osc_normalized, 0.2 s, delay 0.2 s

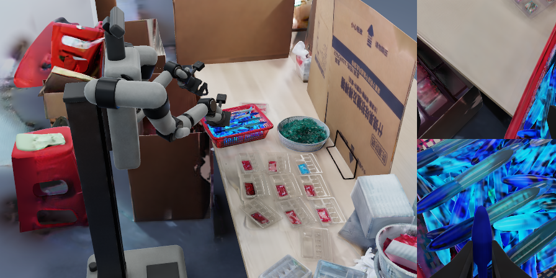R 444 320 108, 23 63 -74, 94 -35 0, 13. L 370 501 188, 54 46 -71, 65 -76 -1, 89. Base. Camera 107 -1494 1283, 13 82 -56, 99 -15 0

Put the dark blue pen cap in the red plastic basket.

[0.008, 0.002, 0.005, 0.009, -0.004, -0.001, 0.29, 0.000, 0.000, 0.000, 0.000, 0.000, 0.000, -0.98, 0.000, 0.000, 0.000]
